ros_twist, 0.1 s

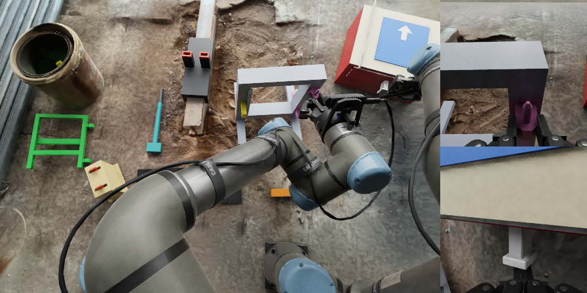R 590 -567 94, 13 44 -89, -24 -85 -46, 4. L 498 -284 218, 84 10 -53, 12 -99 0, 22. Camera 159 -57 831, 27 6 -96, 8 -100 -4

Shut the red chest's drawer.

right_twist: {linear: {x: 0.000, y: 0.000, z: 0.000}, angular: {x: 0.00, y: 0.00, z: 0.00}}
right_gripper: {position: 0.004}
left_twist: {linear: {x: 0.008, y: 0.001, z: -0.002}, angular: {x: 0.00, y: 0.00, z: 0.00}}
left_gripper: {position: 0.000}
